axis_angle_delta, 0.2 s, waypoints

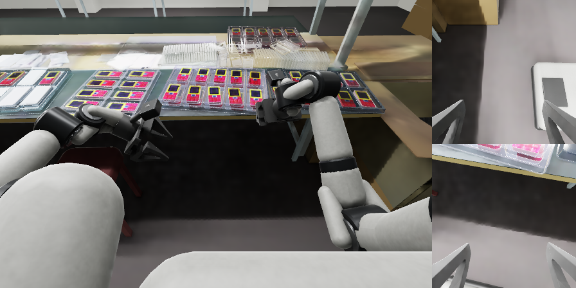R 588 -108 118, 59 13 -80, 22 -98 0, 74. L 460 194 117, 2 -77 -64, -100 -2 -1, 75. Base. Camera 65 59 535, 70 0 -72, 0 -100 0

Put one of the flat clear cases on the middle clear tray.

right position: 0.0 0.0 0.0; gripper: 7.5
left position: 0.0 0.0 0.0; rotation: -0.49 -0.77 0.41 0.1
base: 0.9 0.4 -0.2
